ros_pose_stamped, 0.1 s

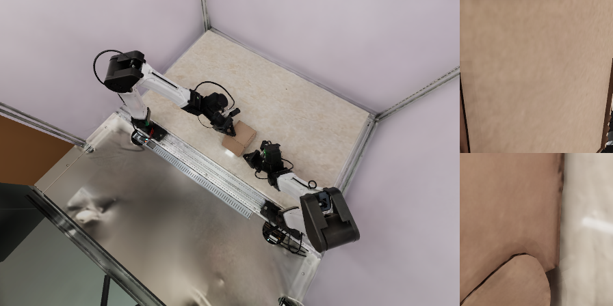R 148 -105 33, 6 77 -63, -2 -63 -77, 0. L 197 2 70, 5 -76 -64, -1 -64 76, 0. Camera -81 -171 819, 24 17 -96, 57 -82 0
right_pose: {position: {x: 0.1476, y: -0.1053, z: 0.0329}, orientation: {x: -0.903, y: 0.023, z: -0.022, w: 0.428}}
right_gripper: {position: 0.0000}
left_pose: {position: {x: 0.1967, y: 0.0017, z: 0.0703}, orientation: {x: 0.907, y: 0.009, z: 0.025, w: 0.421}}
left_gripper: {position: 0.0000}

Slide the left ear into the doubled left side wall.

right_pose: {position: {x: 0.1521, y: -0.0954, z: 0.0330}, orientation: {x: -0.899, y: 0.025, z: -0.030, w: 0.436}}
left_pose: {position: {x: 0.1961, y: 0.0025, z: 0.0665}, orientation: {x: 0.909, y: 0.012, z: 0.024, w: 0.415}}
